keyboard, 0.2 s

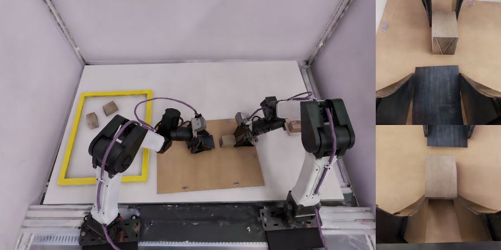R 173 834 418, -87 48 -12, -14 1 99, 38. L 60 833 419, 96 29 7, 9 -6 -99, 65. Camera 856, -2 86 51, 100 3 0

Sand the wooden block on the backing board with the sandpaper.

R> a1 x38 L> d1 r8 s4 k1 q2 x41
